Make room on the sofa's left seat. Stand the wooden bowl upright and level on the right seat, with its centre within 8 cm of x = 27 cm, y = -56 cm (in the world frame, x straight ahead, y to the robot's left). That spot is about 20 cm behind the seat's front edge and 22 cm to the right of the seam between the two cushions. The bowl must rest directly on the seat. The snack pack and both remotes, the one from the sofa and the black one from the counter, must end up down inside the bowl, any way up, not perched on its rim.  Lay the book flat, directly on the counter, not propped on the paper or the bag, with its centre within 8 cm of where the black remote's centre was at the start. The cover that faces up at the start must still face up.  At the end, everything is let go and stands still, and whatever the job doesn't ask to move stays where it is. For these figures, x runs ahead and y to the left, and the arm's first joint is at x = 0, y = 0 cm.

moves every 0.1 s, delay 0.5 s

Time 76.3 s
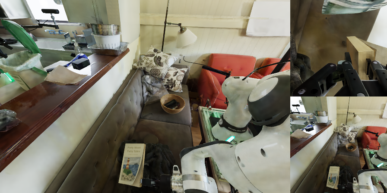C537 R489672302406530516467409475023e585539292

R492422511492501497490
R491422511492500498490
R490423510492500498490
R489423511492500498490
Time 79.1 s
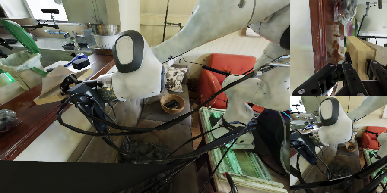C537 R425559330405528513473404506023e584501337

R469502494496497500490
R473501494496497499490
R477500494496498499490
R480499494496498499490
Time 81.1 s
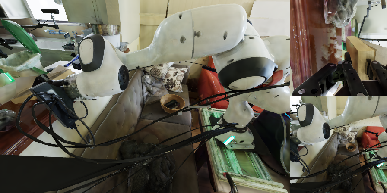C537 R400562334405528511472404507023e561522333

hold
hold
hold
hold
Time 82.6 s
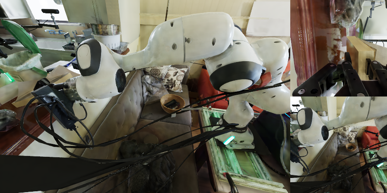C537 R397568336405530510471405509023e558526335

R491508502
R492508501498500500490
R493505500
R495503499
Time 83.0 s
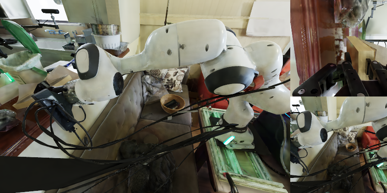C537 R395571336405530510471405509023e556529336

R497501499
R498500499
R498500499
hold
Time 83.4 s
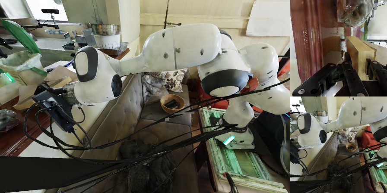C537 R393573337405530510471405509023e554531337

hold
hold
hold
hold
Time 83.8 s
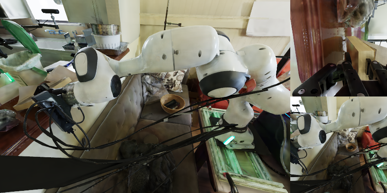C537 R392573337405530510471405510023e553532338

hold
hold
hold
R501499500500500500514
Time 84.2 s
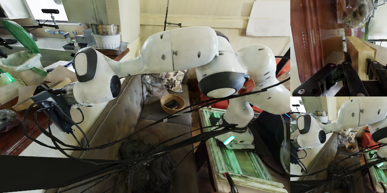C537 R392574337405530509471405511023e553532338

R501499500500500500511
R501500500500500500511
R501501500500500500505
R501502500
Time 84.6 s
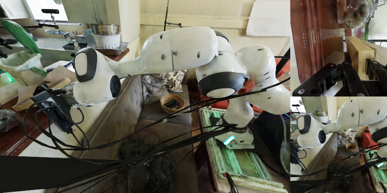C537 R392574337405530509471405510023e553532338

R501502500
R501502500
R501502500
R501502500
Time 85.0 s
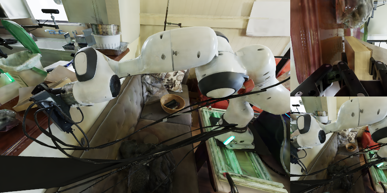C537 R392573337405529509472405510034e553532338

R501502500
hold
R505502497
R510503493
R513502489
R516499488
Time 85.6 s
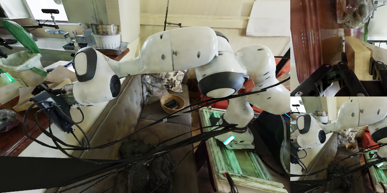C537 R392573337405529509471405509034e553532338

R521498486
R526498484
R533496484
R538493485
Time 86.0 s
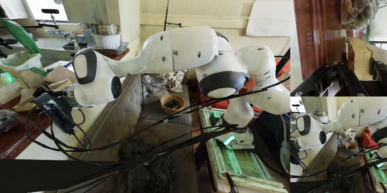C537 R393575336405530508471405509034e553532338

R547489490
R551488496499503499500
R549490500499503499500
R546492503499503499500
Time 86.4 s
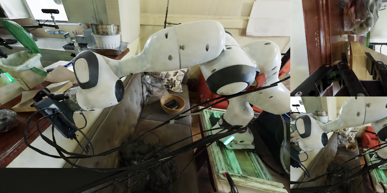C537 R396575331405530508471405509034e556528336

R541495506500503499500
R536497507500503499500
R531498508501503499500
R527498507
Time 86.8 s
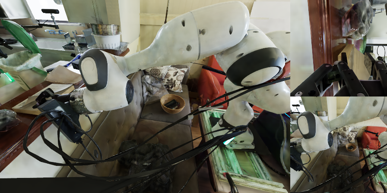C537 R405571326405529507472404509034e564519333

R523498507
R521498507
R519498507
R519498507
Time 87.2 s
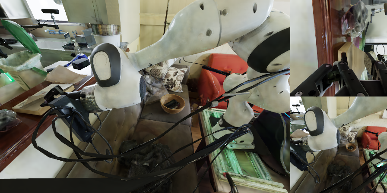C537 R414569325405530507471405511034e572511334

R517499507
R514499507
R511500507
R509501507
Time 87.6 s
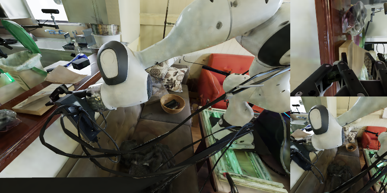C537 R418567324405530508471405511034e576507335

R508501507
R507501507
R506501506
R505500504
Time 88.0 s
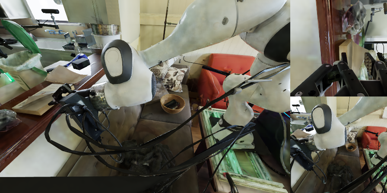C537 R421567324405530508470405511034e578505335

R503500502
hold
hold
hold
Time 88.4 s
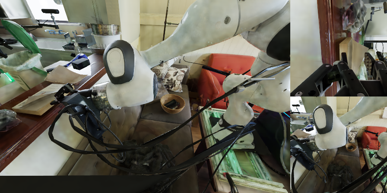C537 R422567325405530509471405510034e579505335

hold
hold
hold
hold
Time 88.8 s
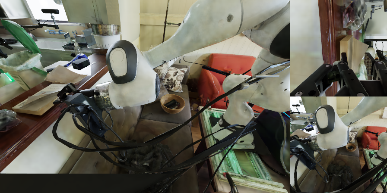C537 R423567326405530510471405510034e581504336

hold
hold
hold
hold
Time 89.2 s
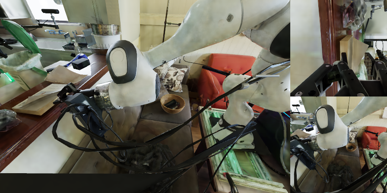C537 R423567326405530510471405510034e581504336

hold
hold
hold
hold
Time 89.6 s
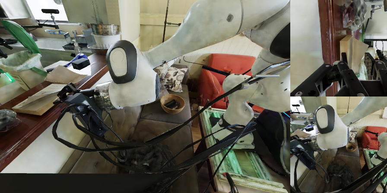C537 R423567326405530510471405510034e581504336

hold
hold
hold
hold
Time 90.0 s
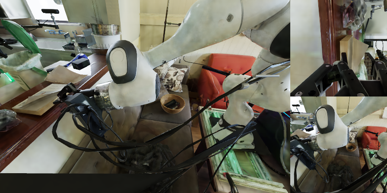C537 R423567326405530510471405510034e581504336

done
